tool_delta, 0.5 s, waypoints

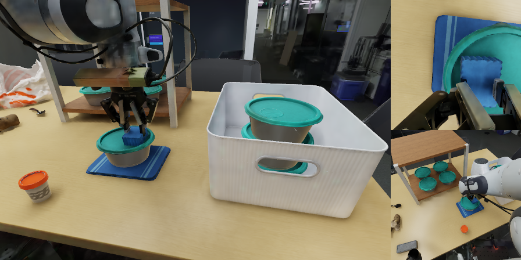R -161 248 480, 0 100 1, -100 0 8, 36. Camera 338, -1 46 89, 100 2 0

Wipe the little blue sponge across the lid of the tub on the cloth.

R500498500500502499464
